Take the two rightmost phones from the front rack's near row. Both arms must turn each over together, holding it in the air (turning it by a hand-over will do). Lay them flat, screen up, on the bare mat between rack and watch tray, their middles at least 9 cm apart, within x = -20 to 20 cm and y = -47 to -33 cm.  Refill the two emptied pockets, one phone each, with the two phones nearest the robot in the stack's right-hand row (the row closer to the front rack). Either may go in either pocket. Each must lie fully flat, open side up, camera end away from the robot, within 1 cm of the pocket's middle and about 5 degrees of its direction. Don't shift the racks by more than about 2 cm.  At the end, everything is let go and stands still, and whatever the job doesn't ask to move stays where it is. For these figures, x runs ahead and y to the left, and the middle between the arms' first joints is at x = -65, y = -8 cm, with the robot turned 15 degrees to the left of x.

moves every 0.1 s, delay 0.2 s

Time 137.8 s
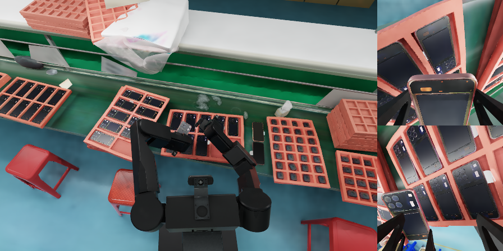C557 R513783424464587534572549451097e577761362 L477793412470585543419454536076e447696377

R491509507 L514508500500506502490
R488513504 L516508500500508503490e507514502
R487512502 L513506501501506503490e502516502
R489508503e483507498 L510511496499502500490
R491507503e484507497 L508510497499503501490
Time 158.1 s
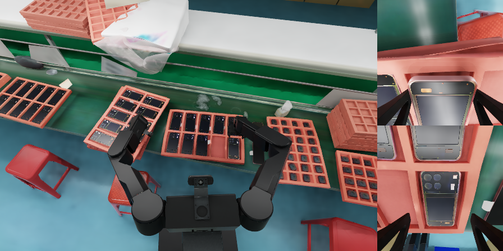C557 R573802422500600491599499488081e605717367 L411797427492600502460499408076e407725361

L494493501
L494493501
L494493501
L495494502
L498494503
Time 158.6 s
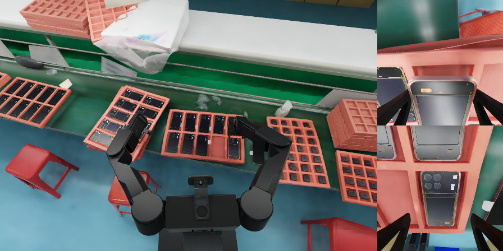C557 R573802422500600491599499488081e605717367 L410797426492600503460499408076e406723361

L500494503
L500495502
L499498501
hold
hold
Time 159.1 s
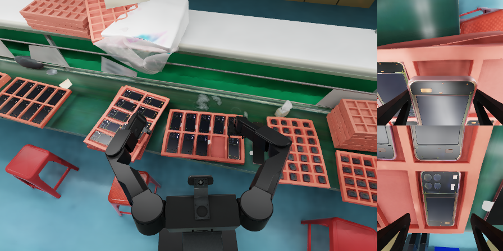C557 R573802422500600491599499488081e605717367 L410795427492600504460500408076e405722361

hold
R499494500500501500517 L503493499499502501490
R499488500500501500517 L507485498499504502490
R492480501501501502511 L517486498501512505490
R486473504503502503500 L527492496501518506490
R476477504505504505500 L533500492500521507490
